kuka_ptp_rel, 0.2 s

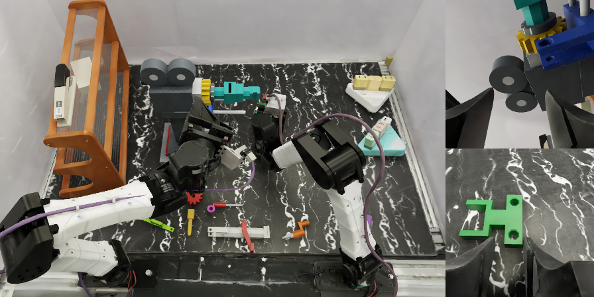R joints 33 128 62 46 44 14, 495 -123 20, 94 -22 -25, -22 -97 0, 32. L joints -57 72 45 23 -48 105, 311 88 297, 98 -17 -6, 0 33 -94, 58. Camera -172 -4 921, 52 4 -85, 2 -100 -4

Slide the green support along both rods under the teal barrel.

R: PTP_REL {A1 0.01, A2 0.01, A3 0.00, A4 0.01, A5 0.05, A6 0.00}
R: GRIP(31.4)
L: GRIP(58.0)
